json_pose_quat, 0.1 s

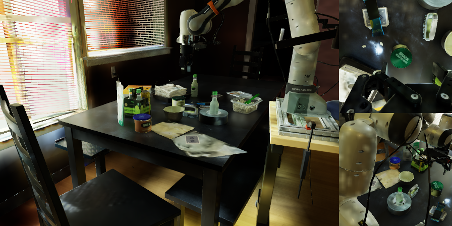R 603 -83 232, 0 -1 -100, 8 100 -1, 88. Camera 200 1341 478, 32 -89 -32, -94 -34 0
{"arm": {"position": [0.603, -0.083, 0.232], "rotation": [0.002, -0.041, -0.999, 0.003], "gripper": 0.088}}

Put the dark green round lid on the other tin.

{"arm": {"position": [0.605, -0.084, 0.232], "rotation": [0.001, -0.041, -0.999, 0.002]}}
